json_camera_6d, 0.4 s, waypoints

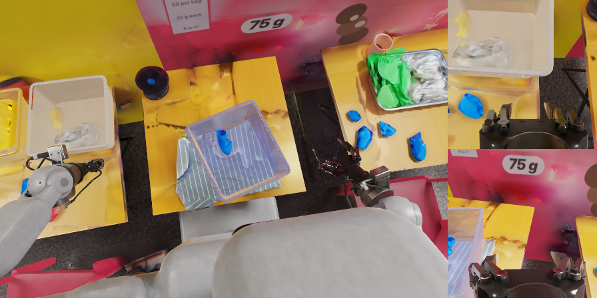R 329 -12 894, -31 -59 75, 92 -38 8, 88. L -462 48 1000, -7 -14 99, 98 -21 4, 54. Camera 1129, 0 -23 -97
{"right": {"position": [0.329, -0.012, 0.894], "rotation": [-0.233, -0.714, -0.661, 0.923, -0.377, 0.081], "gripper": 0.088}, "left": {"position": [-0.462, 0.048, 1.000], "rotation": [-0.200, -0.968, -0.152, 0.977, -0.208, 0.038], "gripper": 0.054}}

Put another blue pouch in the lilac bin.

{"right": {"position": [0.329, -0.012, 0.894], "rotation": [-0.233, -0.714, -0.661, 0.923, -0.377, 0.081], "gripper": 0.088}, "left": {"position": [-0.602, 0.103, 1.076], "rotation": [-0.168, -0.976, -0.139, 0.984, -0.175, 0.040], "gripper": 0.054}}
